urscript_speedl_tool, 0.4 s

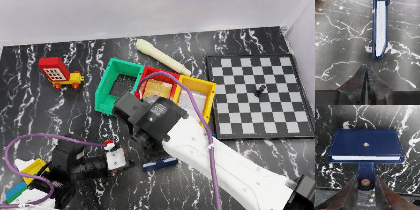R -2 630 133, -2 99 13, 97 -2 24, 20. L -80 693 121, 88 42 22, 25 -2 -97, 0. Camera 753, -1 91 41, 100 1 0

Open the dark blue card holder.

speedl(in_tool([0.029, 0.000, 0.008, 0.00, -0.07, 0.01]), a=5) # right
rq_move(232) # right
speedl(in_tool([-0.001, 0.001, 0.000, 0.00, -0.01, 0.00]), a=5) # left
rq_move(255) # left
